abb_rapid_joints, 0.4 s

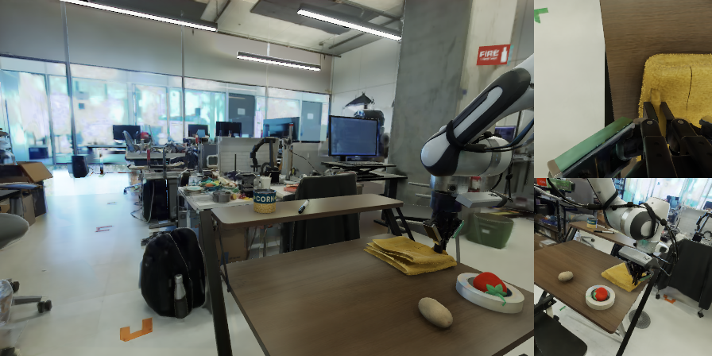R joints -17 64 -3 -73 4 136 -19, 687 -238 34, -1 0 -100, 4 100 0, 9. Camera 237 499 341, 91 -39 -17, -39 -92 3
MoveAbsJ [-16.7,63.5,-3.5,-72.9,3.9,136.3,-19.2], vmax, fine, tool0;
g_MoveTo 8.7;

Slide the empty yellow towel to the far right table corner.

MoveAbsJ [-17.0,65.8,-2.7,-69.7,3.4,135.9,-20.9], vmax, fine, tool0;
g_MoveTo 39.7;
